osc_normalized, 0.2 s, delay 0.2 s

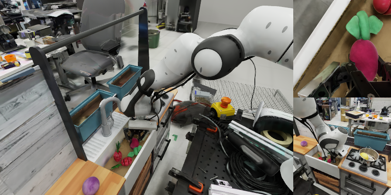R 631 -43 -73, -1 34 -94, 78 59 21, 37. Camera 282 445 695, 39 -70 -60, -87 -49 0

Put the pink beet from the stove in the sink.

[0.004, 0.003, -0.003, 0.006, -0.005, 0.005, -0.34]
